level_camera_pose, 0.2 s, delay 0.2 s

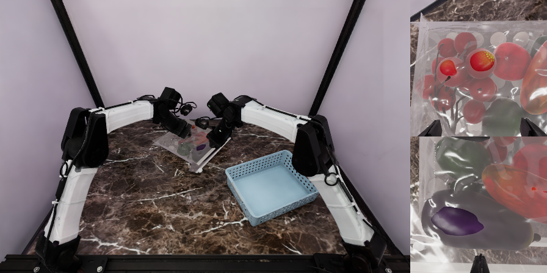R 22 552 598, -36 90 24, 59 3 81, 0. L -108 550 689, 30 83 46, 82 2 -57, 73. Camera 658, -1 64 77, 100 1 0
R506638399464590524559503581000 L473637422530583546582502443073

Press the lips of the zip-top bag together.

R504646399469593522559501581000 L472644418528588538581500442073
